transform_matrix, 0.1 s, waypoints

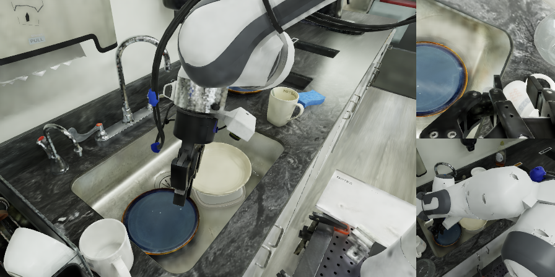R 421 212 135, -13 40 -91, -35 84 42, 35. Camera 205 449 542, 44 -63 -64, -80 -60 5
matrix: -0.926 -0.354 -0.129 0.421 -0.375 0.835 0.403 0.212 -0.035 0.421 -0.906 0.135; gripper: 0.035

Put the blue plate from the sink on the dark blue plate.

matrix: -0.911 -0.381 -0.157 0.481 -0.412 0.832 0.371 0.173 -0.010 0.403 -0.915 0.084
